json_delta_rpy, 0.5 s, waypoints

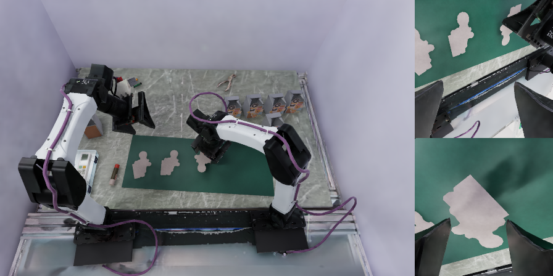R 253 -57 60, 19 -6 -98, -64 -76 -8, 68. L 292 163 225, 17 -57 -80, -11 -82 56, 87. Camera -160 24 952, 48 -9 -87, -8 -100 6

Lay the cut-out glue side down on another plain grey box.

{"right": {"position": {"x": 40.6, "y": -28.7, "z": 71.8}, "rotation": {"roll": 4.0, "pitch": -35.7, "yaw": 26.2}, "grip": 0.65}, "left": {"position": {"x": 31.2, "y": -127.2, "z": -17.2}, "rotation": {"roll": -7.1, "pitch": 40.7, "yaw": 9.6}, "grip": 1.00}}
